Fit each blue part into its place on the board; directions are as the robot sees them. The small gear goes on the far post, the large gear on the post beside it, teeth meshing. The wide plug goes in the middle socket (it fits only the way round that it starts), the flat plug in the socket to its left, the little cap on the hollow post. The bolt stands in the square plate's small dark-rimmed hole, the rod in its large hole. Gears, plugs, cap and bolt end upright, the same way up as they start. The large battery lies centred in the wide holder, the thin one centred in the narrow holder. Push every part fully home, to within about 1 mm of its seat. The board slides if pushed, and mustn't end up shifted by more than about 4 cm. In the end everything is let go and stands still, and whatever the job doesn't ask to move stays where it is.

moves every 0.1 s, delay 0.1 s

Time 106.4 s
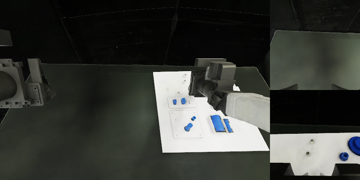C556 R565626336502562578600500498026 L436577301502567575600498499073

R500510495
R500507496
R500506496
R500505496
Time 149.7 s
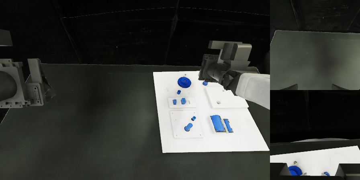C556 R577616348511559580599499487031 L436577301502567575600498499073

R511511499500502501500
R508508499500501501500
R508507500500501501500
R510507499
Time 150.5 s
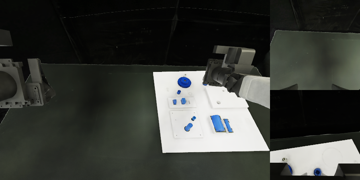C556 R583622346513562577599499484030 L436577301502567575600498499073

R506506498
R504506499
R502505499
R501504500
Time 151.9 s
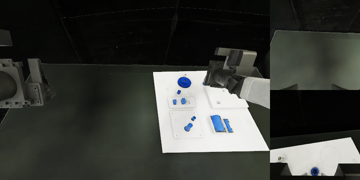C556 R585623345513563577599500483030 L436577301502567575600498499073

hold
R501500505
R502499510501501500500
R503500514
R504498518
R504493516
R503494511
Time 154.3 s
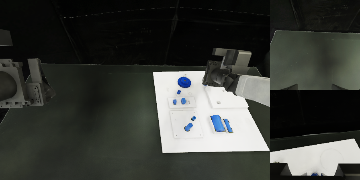C556 R585627349513563576599500483030 L436577301502567575600498499073

R500502498
R500502498
R500502498499500500470
R499502499499500500470
R499502499499500500484
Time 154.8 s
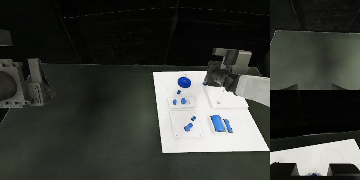C556 R586627349513564576599500483012 L436577301502567575600498499073

R500502499499500500489
R500502499499500500489
R499502499499500500489
R499493500501500500490
R500484501503500499490
R500476502505500499490
R500467503507500499490
R498452504511502498490
R495437504515503497490
R481440509516502497490
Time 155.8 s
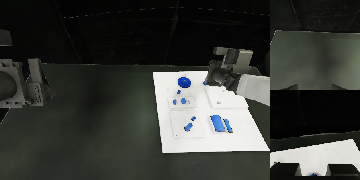C556 R586622349515561578598500481012 L436577301502567575600498499073

R467452511514501498490
R461470512511499500490
R459489510507499501490
R467495509506500501490
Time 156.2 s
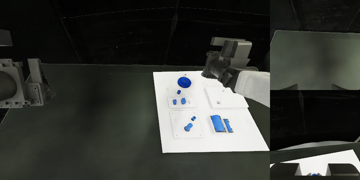C556 R578614352515555582598499482012 L436577301502567575600498499073

R473499510505501501490
R478504509504502501490
R483504508503501501490
R485501507503500501490
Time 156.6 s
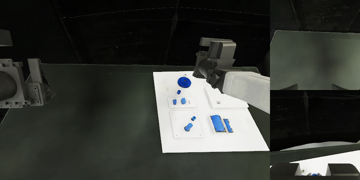C556 R569617353515555582598499483012 L436577301502567575600498499073

R487496508504499500490
R487494508504499500490
R486494509504499500490
R485495509504498501490
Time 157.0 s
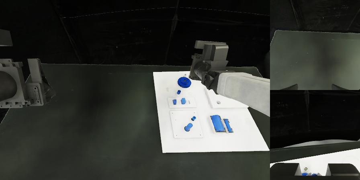C556 R567619353515556581599498483012 L436577301502567575600498499073

R486495508503498501490
R487496507503498501490
R488495507503498501490
R489494505503499501490
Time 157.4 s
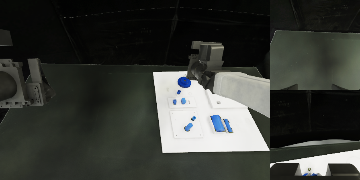C556 R565620354514557581599498484012 L436577301502567575600498499073

R491493505503499501490
R492492505503499501490
R493492505503499501490
R493492505503499501490
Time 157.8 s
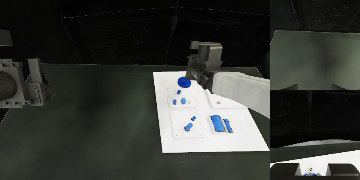C556 R565620355514556581599498485012 L436577301502567575600498499073

R493494504503499501490
R495495503
R498496502
R500496502
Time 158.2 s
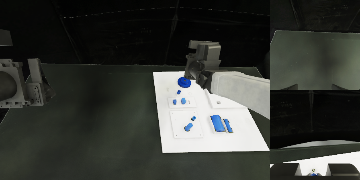C556 R563620355513556582599499485012 L436577301502567575600498499073

R500497502
R500498501
hold
hold
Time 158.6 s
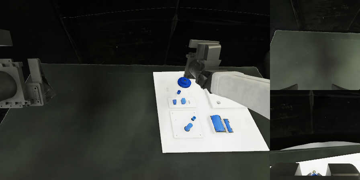C556 R563619356513554583599499485012 L436577301502567575600498499073

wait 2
R501502502
R501503505
R501505509
R501506512
R501507509
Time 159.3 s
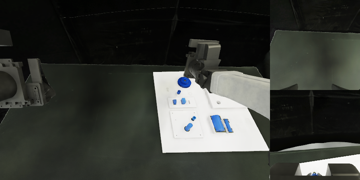C556 R563619357513554583599499485012 L436577301502567575600498499073

R500507505
R500507503
R500507502499500500490
R501508502
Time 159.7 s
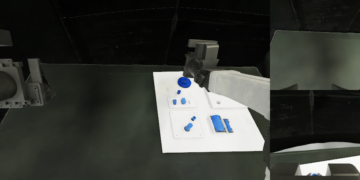C556 R563620358513554583599499485012 L436577301502567575600498499073

R501509502498500500490
R501508503
R501507503
R501504504
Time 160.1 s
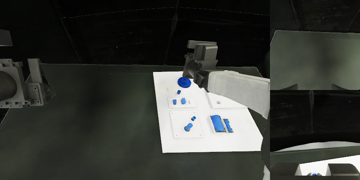C556 R563622358513555582599499485012 L436577301502567575600498499073

R501502504
R501502505
R501503504
R501505504
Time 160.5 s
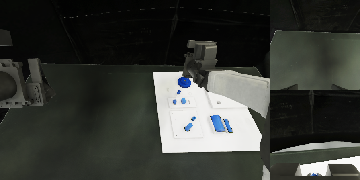C556 R563622359513554583599499485012 L436577301502567575600498499073

R501506503
R501506502
R501506501
R501506501
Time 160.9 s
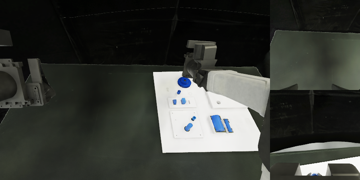C556 R563622359513555583599499485012 L436577301502567575600498499073

R501505501
R501505501
R501506501
R501505501
R500504501
R500503501
R500502500
R500502500
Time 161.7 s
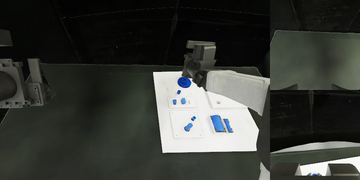C556 R563623360513555583599499485012 L436577301502567575600498499073

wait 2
R499502499
R499502499
R500502499
hold
R499502499
R499506498498500500490
R499511496496500501490
R500516494494501501490
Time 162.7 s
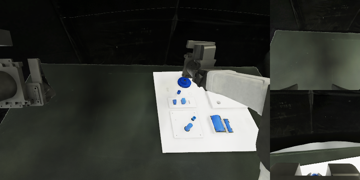C556 R563624360514556582599498485012 L436577301502567575600498499073

R501518492493501501490
R500515490493501501490
R500511490493501501490
R500510490492501501490
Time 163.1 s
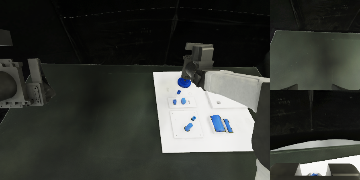C556 R563626360514558581599498485012 L436577301502567575600498499073

R501511490491501501490
R501511490491501501490
R500510490491501501490
R500505495494501502490
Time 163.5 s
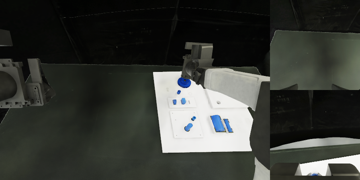C556 R563627360514561578599498485012 L436577301502567575600498499073

R499501500496501502490
R499501500497501502490
hold
R499501498
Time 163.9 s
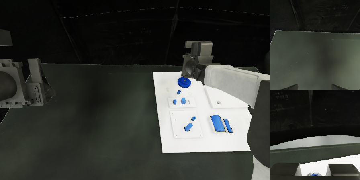C556 R563627360514563576599498484012 L436577301502567575600498499073

hold
R499501498
hold
hold
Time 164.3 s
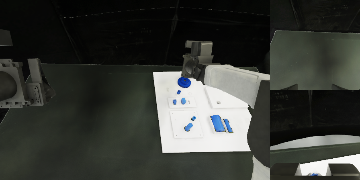C556 R563627360514563576599499484012 L436577301502567575600498499073

hold
hold
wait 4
R500501499500499500515
R500501499500499500515
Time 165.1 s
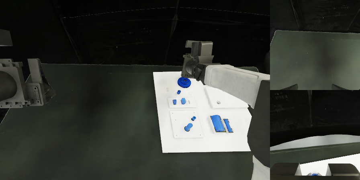C556 R563627360513563576599499483012 L436577301502567575600498499073

R499501499500499500515
hold
R504499500
R505499500
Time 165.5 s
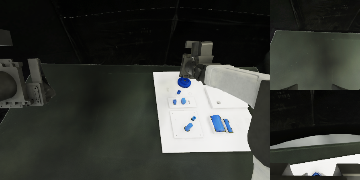C556 R562628360511564576599501485027 L436577301502567575600498499073

R504487502503501498500
R502475503506501499500
R502461505508501499500
R502449507511501499500
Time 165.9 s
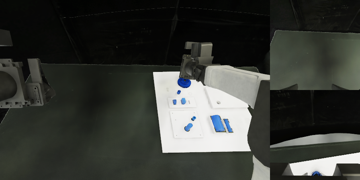C556 R562628359511565575599501485027 L436577301502567575600498499073

R503436504513501499500
R503429500513501499500
R505438485508500499500
R506452471503499498500
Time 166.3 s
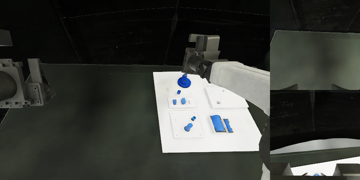C556 R562616360511559580599502485027 L436577301502567575600498499073

R507467460498499498500
R508475456495499498540
R509477455495499499540
R510476455496498499534
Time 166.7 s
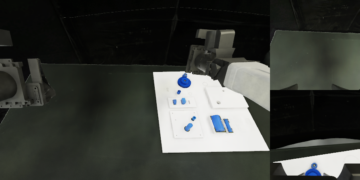C556 R563607348511560579599501486050 L436577301502567575600498499073

R510475454497498499513
R509474455498498498500
R508475456498498498500
R507476455
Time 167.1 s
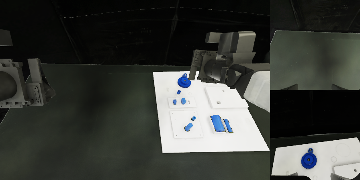C556 R565602334510564577599501487072 L436577301502567575600498499073

R508478455499498499500
R508479454
R508479454
R507480454
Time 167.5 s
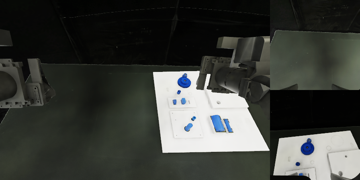C556 R566597320509565576599500488072 L436577301502567575600498499073

R507481454
R505486468
R506487468
R506488464501499499500
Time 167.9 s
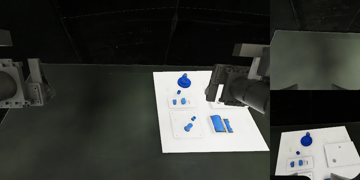C556 R567591307509564576599501488072 L436577301502567575600498499073

R507487455502499499500
R505486466503499499500
R505487468504500498500
R504492465503500498500
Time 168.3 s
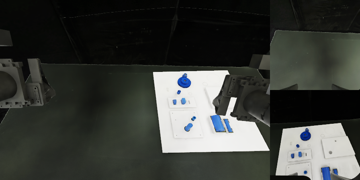C556 R569588297509562578599501488072 L436577301502567575600498499073

R506495457502501498500
R506505463498501499500
R505514475494500500500
R503524483489499500500
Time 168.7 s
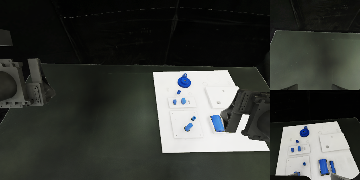C556 R570587286510560579599501487072 L436577301502567575600498499073

R502525486488499500500
R502519490491499500500
R502515494494500500500
R502512496495500500500
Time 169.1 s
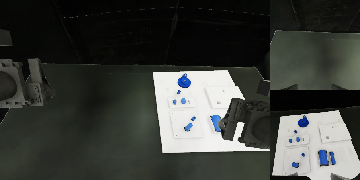C556 R570594283509569572599501487072 L436577301502567575600498499073

R502510497496500499500
R502508498496500499500
R502508498497500499500
R502509498497500499500
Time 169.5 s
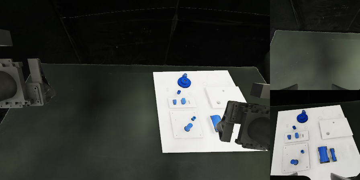C556 R570598282509572569599501487072 L436577301502567575600498499073

R502506498
R503502499
R503499501
R503498501
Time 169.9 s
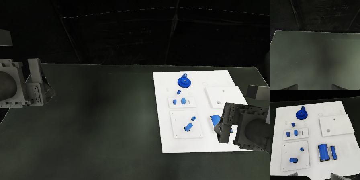C556 R570600281508574566599501487072 L436577301502567575600498499073

R503498501
R503498501
R503498501
R502498501
R501498501
R501498501
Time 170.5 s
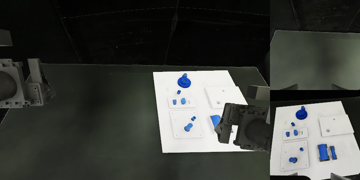C556 R570600281509574566599500487072 L436577301502567575600498499073

R500498501
R500498501
R500498501
R500498501
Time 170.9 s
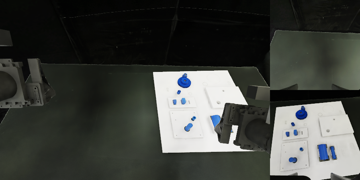C556 R570600281509574566599500487072 L436577301502567575600498499073

R500498501
R500498501
hold
hold
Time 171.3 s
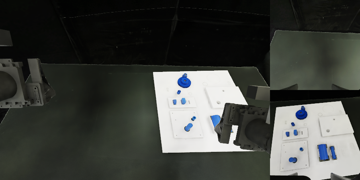C556 R570600281509574566599500487072 L436577301502567575600498499073

hold
hold
hold
hold
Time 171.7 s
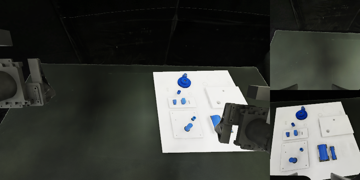C556 R570600281509574567599500487072 L436577301502567575600498499073

done
